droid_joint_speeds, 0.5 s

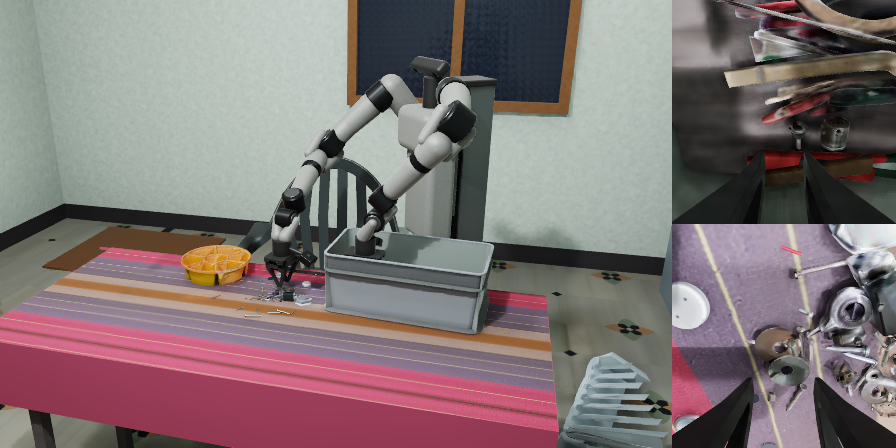R joints -48 8 -69 -67 -35 10 -71, 473 33 27, 0 -1 -100, 73 68 -1, 38. L joints -79 58 -112 -110 -15 10 -41, 286 214 75, 0 1 -100, -78 63 0, 24. Camera 900 1706 835, -31 -89 -34, -94 33 0

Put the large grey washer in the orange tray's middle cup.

[0.06, -0.05, 0.01, 0.10, -0.05, -0.04, 0.04, 0.59, -0.38, 0.23, 0.02, -0.21, 0.12, -0.17, -0.26, 0.72]
